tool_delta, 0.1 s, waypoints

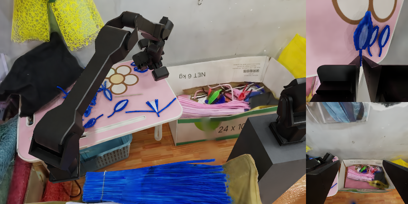R 271 236 684, -14 64 75, 98 0 18, 86. L -13 678 783, -12 93 35, -39 -37 84, 2. Camera 712, -1 76 65, 100 1 0

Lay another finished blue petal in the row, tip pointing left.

R500500500500500500500 L499497511500499499498
